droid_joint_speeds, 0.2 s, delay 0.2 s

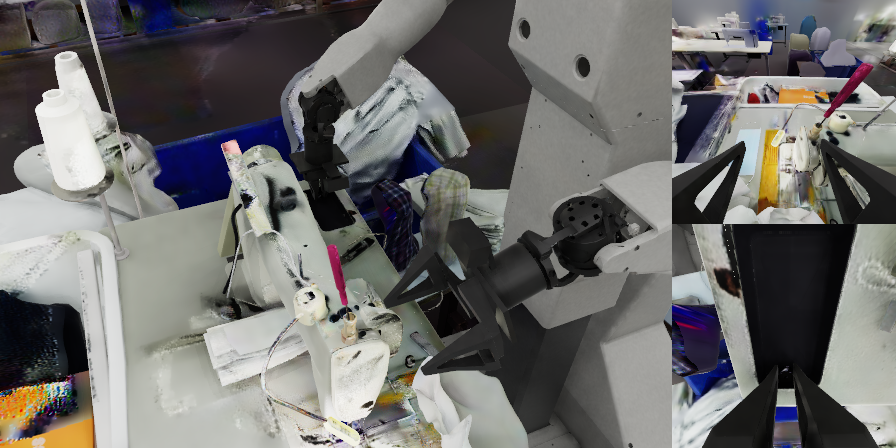R joints 15 -44 21 95 46 -19 64, 332 -359 -3, 1 -1 -100, 100 2 1, 18. L joints -32 3 2 -126 5 26 1, 439 233 270, 93 -3 -37, -3 -100 3, 89. Camera 666 594 781, -27 -71 -65, -93 37 0

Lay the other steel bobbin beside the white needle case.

[0.13, -0.21, -0.15, 0.46, -0.07, -0.16, 0.26, 0.85, 0.00, 0.00, 0.00, 0.00, 0.00, 0.00, 0.00, 0.01]
